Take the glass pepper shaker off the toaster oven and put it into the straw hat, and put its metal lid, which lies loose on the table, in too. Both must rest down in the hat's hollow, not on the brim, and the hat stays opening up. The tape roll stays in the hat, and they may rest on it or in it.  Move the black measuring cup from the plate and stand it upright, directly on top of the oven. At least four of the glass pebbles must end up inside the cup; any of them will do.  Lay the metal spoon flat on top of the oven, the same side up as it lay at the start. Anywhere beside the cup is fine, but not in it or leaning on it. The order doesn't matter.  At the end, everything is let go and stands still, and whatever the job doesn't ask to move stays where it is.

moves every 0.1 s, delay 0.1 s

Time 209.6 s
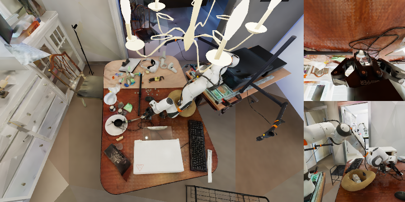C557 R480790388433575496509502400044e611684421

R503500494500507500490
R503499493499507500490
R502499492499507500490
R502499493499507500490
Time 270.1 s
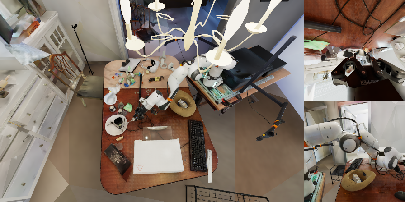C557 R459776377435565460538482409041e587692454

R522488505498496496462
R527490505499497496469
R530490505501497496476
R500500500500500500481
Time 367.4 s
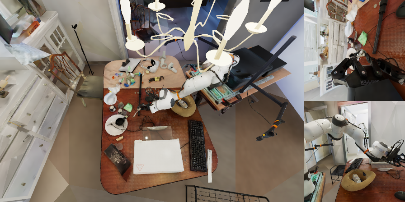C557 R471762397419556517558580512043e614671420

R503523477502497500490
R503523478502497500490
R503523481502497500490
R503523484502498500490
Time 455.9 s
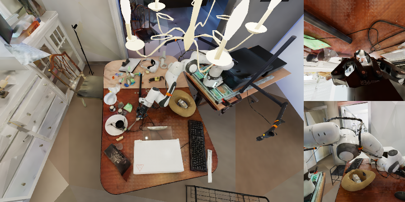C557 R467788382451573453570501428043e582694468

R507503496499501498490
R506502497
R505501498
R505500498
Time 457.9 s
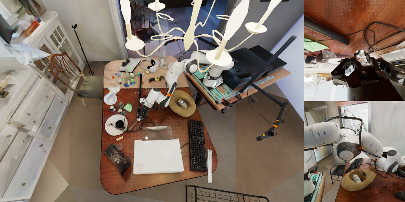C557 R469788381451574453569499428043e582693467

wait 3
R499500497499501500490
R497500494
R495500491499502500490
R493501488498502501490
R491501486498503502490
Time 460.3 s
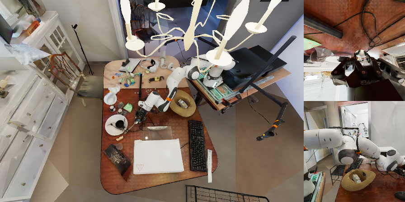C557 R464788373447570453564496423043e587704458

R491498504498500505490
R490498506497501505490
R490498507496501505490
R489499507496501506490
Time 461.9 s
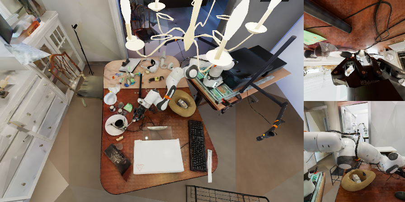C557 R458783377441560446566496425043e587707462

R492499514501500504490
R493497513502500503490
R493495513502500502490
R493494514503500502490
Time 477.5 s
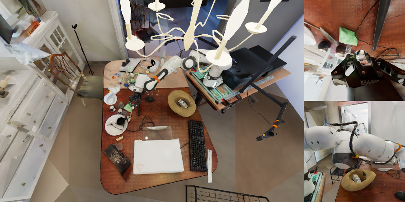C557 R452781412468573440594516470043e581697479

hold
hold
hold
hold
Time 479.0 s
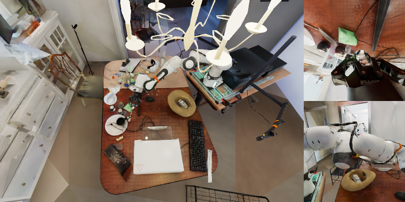C557 R453782411469573439594515470043e581698478

R503504501499500498490
R503504501
R502503501
R500502502
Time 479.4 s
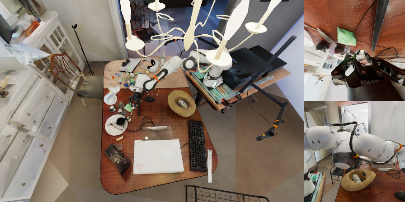C557 R453782411470573439594514470043e581698478

R500502502
R500502502
R500502501
hold
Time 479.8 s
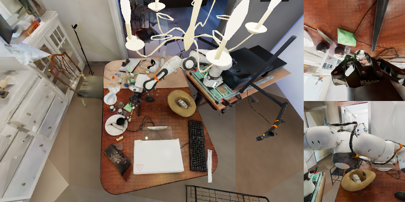C557 R453782412470573439594513470043e581698478

hold
hold
R499499498
R499498498
hold
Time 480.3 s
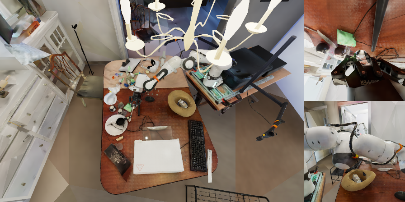C557 R453783412470573439594513469043e581698478

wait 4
R500499500501500501490
R499497500502501502490
R499494499503501503490
R499492499504501503490
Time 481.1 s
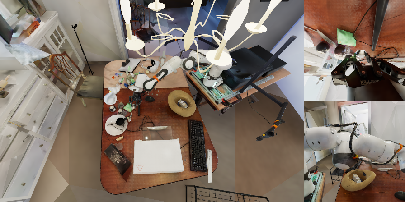C557 R453782412469573439594513469043e581698478

R501491499505501503490
R502490500506501503490
R502489501507501503490
R503490503508501502490
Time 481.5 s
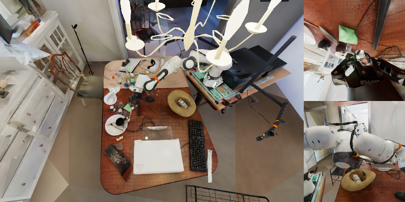C557 R452780410467573440593517468043e581697478

R503490503509501502490
R504490504510501502490
R504490504510501502490
R504490504510501502490
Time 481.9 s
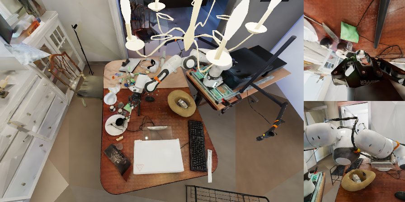C557 R451777409465575444593520469043e581693477

R503490505510501502490
R503490505510501502490
R503490505510501502490
R503490505510501502490
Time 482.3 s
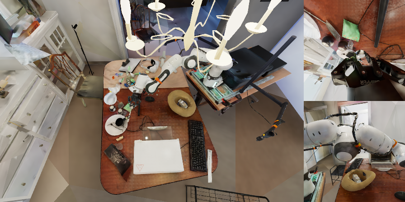C557 R451775408463578449592524470043e581690475

R503490505510501502490
R503490506510501502490
R502490506510501502490
R502490506510501502490
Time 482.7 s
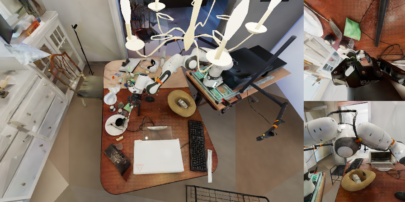C557 R451772406462581455592528472043e581687472

R503490506510501502490
R504491505509501502490
R506493503507503501490
R507495502504504500490
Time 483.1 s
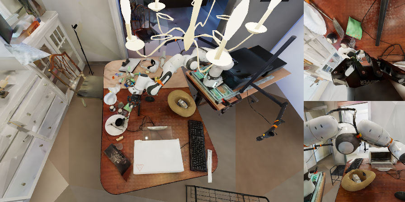C557 R450769405460583461591532473043e582684469

R508497501503505499490
R509499501502506499490
R509500501501506499490
R509500500501506500490
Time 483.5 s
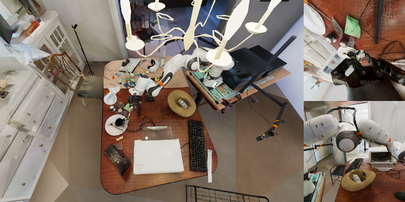C557 R452769402459583463590530470043e582683467

R509500500500506500490
R509500500500506499490
R510500499500506499490
R509499499500506499490
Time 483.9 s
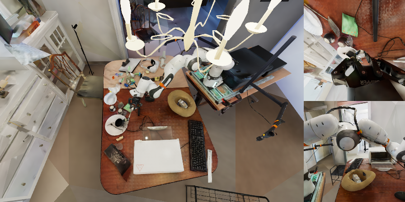C557 R453770399458583463589529465043e583682466

R509499499500506499490
R508499499499506499490
R507498503500505499490
R506498503499504500490
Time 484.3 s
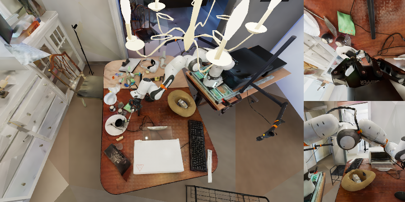C557 R455771396458583464588527460043e583682464

R506498503499505500490
R505498504499504500490
R506499502499505499490
R506499501499505499490
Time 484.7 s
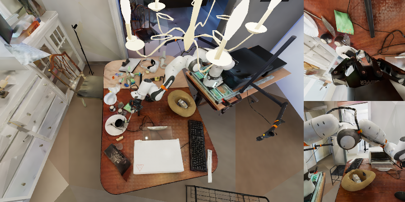C557 R455771394457582463586526457043e583682463

R506498502499505499490
R505498504500503500490
R504498507
R503498509
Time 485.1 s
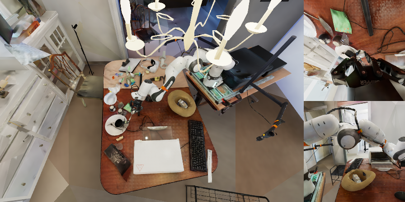C557 R456771392457582463586525455043e584682462

R503498510
R503498509
R505500508
R508503504
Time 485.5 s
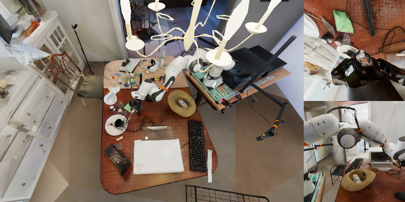C557 R454769394454581464584526453043e584680462

R509506501
R508507499
R505506499
R501503499
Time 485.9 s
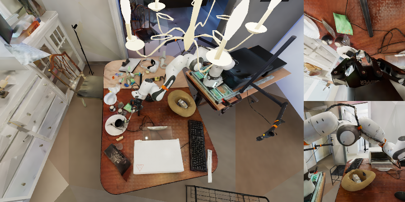C557 R457770395456582465585526453043e584678463

hold
R498499500
R498499500
R498499500
R498499500
R498499500
R498500500
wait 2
R499500499
hold
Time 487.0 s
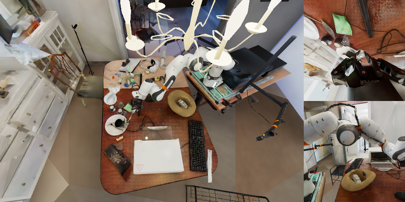C557 R457770395456582465585526453043e584678463

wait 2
R499502499499500500490
R500504500497500501490
R500505501496500502490
R500507502495500503490
R501509503495499503490
R503509502495499503490
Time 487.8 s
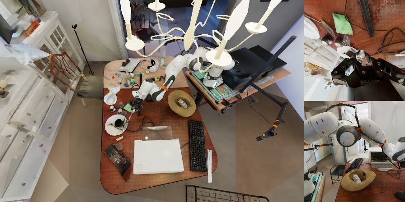C557 R456771395454580462584525452043e583679464

R503508502495499502490
R504507501495498502490
R504506501495498503490
R504506501495498503490
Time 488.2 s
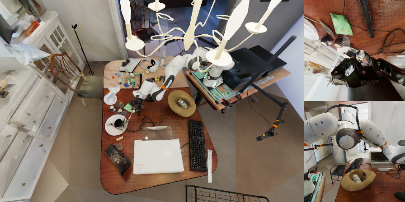C557 R456772396453578459583525451043e583681467

R504507501495499503490
R504507501495499503490
R504507501495499503490
R504507500495499503490
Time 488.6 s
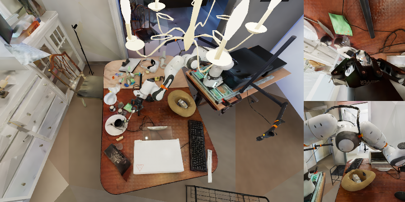C557 R456774396451574455583524449043e582682470

R504506501496499503490
R504506501496499503490
R504506501495499503490
R503505501495499503490
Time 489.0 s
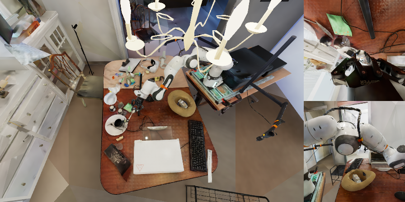C557 R456775397449571452582524448043e581685472

R502505504496497503490
R501505507498495502490
R500504509500493502490
R499503510501492501490
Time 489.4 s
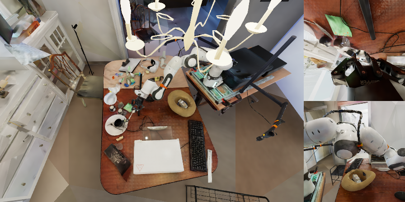C557 R456776398449568448583523448043e581687476

R498503509501492501490
R497503509501492501490
R496504509501492501490
R496505509501491501490
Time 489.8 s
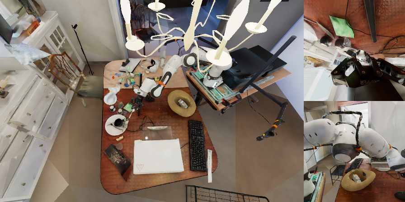C557 R455776402452568445585523453043e580689480

R495505509501491501490
R494505510501492501490
R495505508501493500490
R497507506501495499490
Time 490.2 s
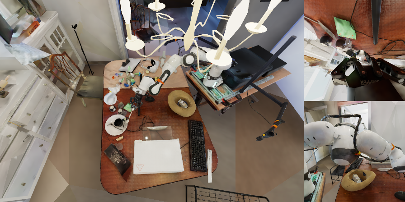C557 R454777405456568442588523459043e580691482

R500507503501496499490
R502507501502497498490
R503507500502497498490
R503507500502498498490
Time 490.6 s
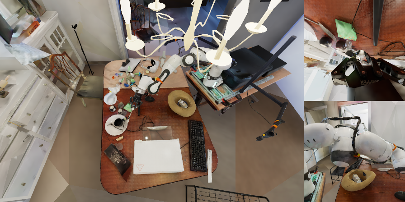C557 R453778406458569440590521461043e581693483

R503507500501498497490
R503508500501499497490
R503508500501499497490e500502493
R503508499501500496490e500502492
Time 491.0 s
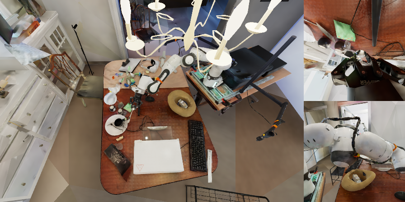C557 R454779406460570440591519462043e581693483

R503509499501500496490
R503508499501499497490
R503509500500499497490
R503510500500499496490
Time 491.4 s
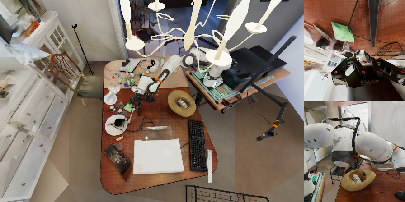C557 R455780406462570439591516462043e581693482

R502511500500500496490
R502510500499500496490
R502510499499500497490
R502509498499500497490
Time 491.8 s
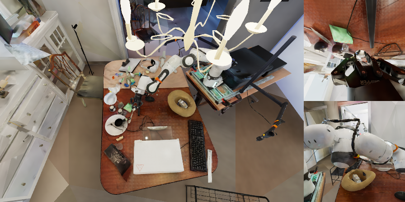C557 R456782406465571439592513462043e581694482

R502509498498500497490e501506490
R502508497498500497490
R502509498499499497490
R501509499
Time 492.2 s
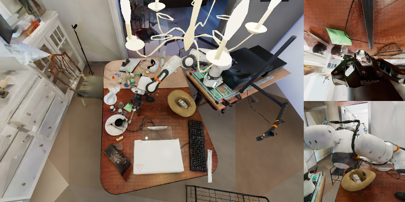C557 R457784406466570437591508460043e581696481

R501508500501498498490
R501508500501498497490
R501506500502499497490
R501505500503499496490
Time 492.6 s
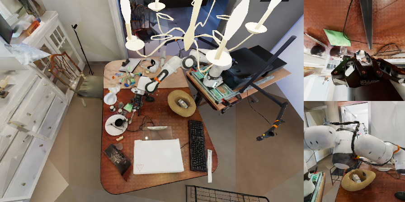C557 R457785406469570436592506461043e581697480

R501504500503500496490
R501504500504500495490
R501504500504500495490
R501505500504500495490
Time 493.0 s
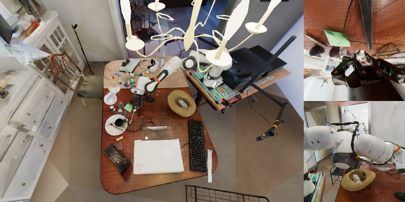C557 R457785406471572437592504462043e581697478

R501505501503501495490
R501506501503501496490
R501506501502501497490
R501506501502501497490e502505488
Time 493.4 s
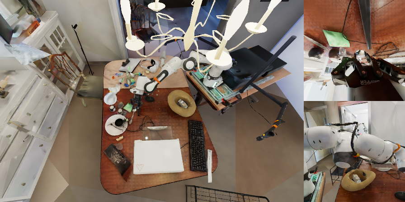C557 R457785406474574438592501462043e582698476

R501506501502500498490e502504489
R501505501
hold
hold
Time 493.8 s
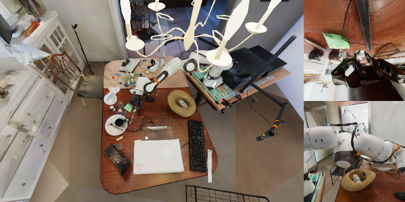C557 R457786406475575439592500461043e582699474

hold
R500501502
R501501502
hold
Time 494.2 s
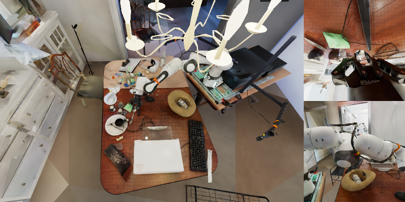C557 R457786406475576440592500462043e582699473

hold
hold
R501501499500500499490
R501501500500500498490
hold
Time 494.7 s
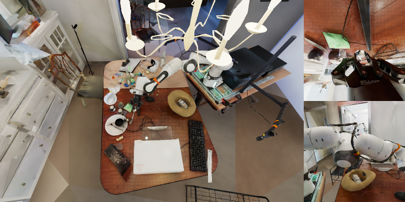C557 R458786406475576440593500462043e582699473

hold
hold
R499502499
R499502499
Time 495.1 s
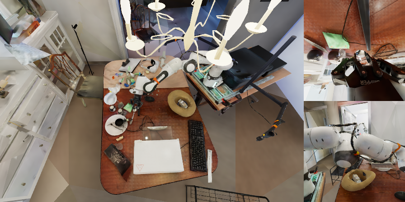C557 R458786406476576439593499463043e582700473

hold
hold
hold
hold
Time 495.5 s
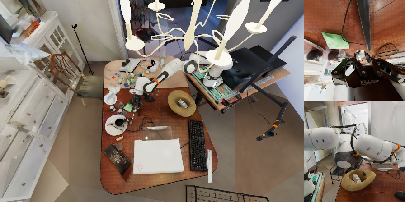C557 R458787406476576440592499462043e583701472

hold
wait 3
R504502502
R508504504
R513503507
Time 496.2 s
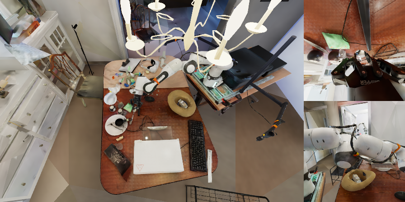C557 R457787406476576440592499462043e583701472

R516500510501501500490
R520494511
R523489511501500500490
R526485510502500500490
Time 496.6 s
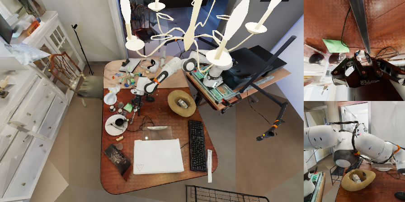C557 R459790409474577441591499459043e581696476

R528482509504501500490
R529480508506501500490
R530480508507502500490
R529479510508502501490
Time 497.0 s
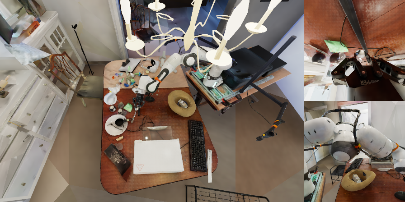C557 R463787411473578444591501457043e580687481

R528478511509502502490
R524477511510501503490
R521476510511500504490
R517475507512499505490
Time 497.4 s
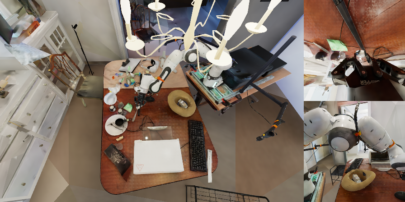C557 R466782413470581450589506456043e581676481

R515475504512499506490
R513475503512499506490
R513476503512499507490
R512476504512499507490
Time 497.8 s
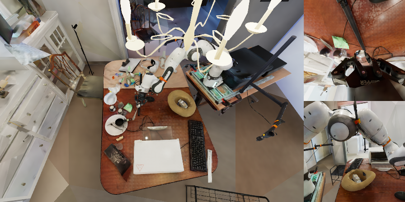C557 R467777413466584458589515457043e583667478

R512476504512499507490
R512476504512498507490
R512476503512498507490
R511478502512498507490
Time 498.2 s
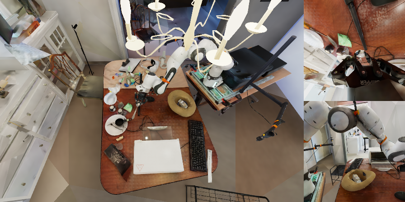C557 R467771414460586467588525459043e585661472

R510480502511498507490
R510483501511497508490
R509486501511497508490
R509489501511496508490
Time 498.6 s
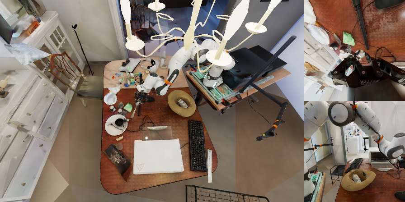C557 R466766414455586475586535464043e588657465

R509490500511496508490
R508490499511495508490
R508491499511495508490
R507491499511495508490
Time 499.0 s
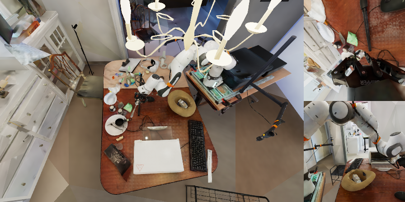C557 R465763413448584483584546471043e591655458

R507491499511495508490
R507492499511495508490
R507493499511495508490
R507495499511495508490
